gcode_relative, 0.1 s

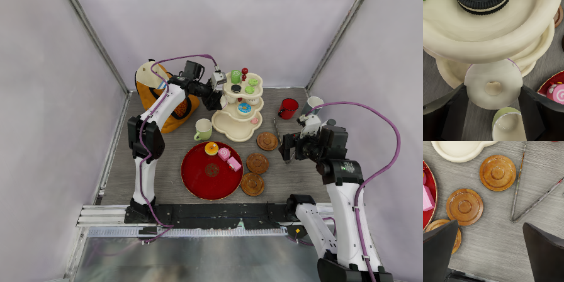R 217 -283 220, 77 20 -61, 25 -97 0, 82. L 466 -7 205, 19 -82 -54, -97 -24 3, 61. Camera -116 16 854, 50 2 -87, -1 -100 -2

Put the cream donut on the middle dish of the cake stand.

T1 G91 G1 X0.0 Y0.0 Z0.0 A0.0 B0.0 C0.0 S83.2
T2 G91 G1 X0.8 Y-2.0 Z-1.8 A-0.1 B-0.1 C0.0 S50.6
